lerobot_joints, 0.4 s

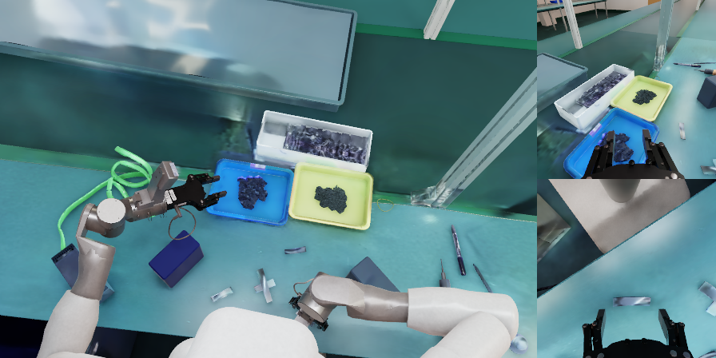R joints 65 47 -104 -127 -26 27 75, 214 -121 34, 0 0 -100, 55 84 0, 70. L joints -4 36 3 -104 -23 23 -53, 467 137 214, 48 -83 -28, -87 -50 0, 37. Camera 19 -13 1245, 42 3 -91, 10 -99 2
{"right_j1.pos": 65.1, "right_j2.pos": 46.7, "right_j3.pos": -103.6, "right_j4.pos": -127.3, "right_j5.pos": -26.0, "right_j6.pos": 27.0, "right_j7.pos": 75.3, "right_grip.pos": 100, "left_j1.pos": -3.8, "left_j2.pos": 35.6, "left_j3.pos": 2.8, "left_j4.pos": -104.3, "left_j5.pos": -22.6, "left_j6.pos": 23.2, "left_j7.pos": -53.4, "left_grip.pos": 53}

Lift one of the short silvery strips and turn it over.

{"right_j1.pos": 64.6, "right_j2.pos": 46.0, "right_j3.pos": -104.5, "right_j4.pos": -126.5, "right_j5.pos": -26.7, "right_j6.pos": 26.9, "right_j7.pos": 74.4, "right_grip.pos": 100, "left_j1.pos": -3.9, "left_j2.pos": 35.7, "left_j3.pos": 2.9, "left_j4.pos": -104.3, "left_j5.pos": -22.7, "left_j6.pos": 23.3, "left_j7.pos": -53.5, "left_grip.pos": 51}
